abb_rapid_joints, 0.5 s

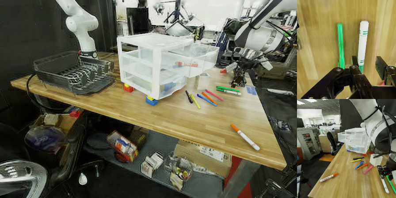R joints -14 46 -13 -96 30 143 -85, 629 -284 62, 11 9 -99, -60 80 0, 30. Camera 180 530 445, 74 -39 -54, -46 -89 1
MoveAbsJ [-14.1,46.5,-13.0,-96.2,30.0,143.4,-85.1], vmax, fine, tool0;
g_MoveTo 30.3;

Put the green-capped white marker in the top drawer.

MoveAbsJ [-15.0,51.3,-11.3,-94.6,30.7,147.2,-86.3], vmax, fine, tool0;
g_MoveTo 36.3;
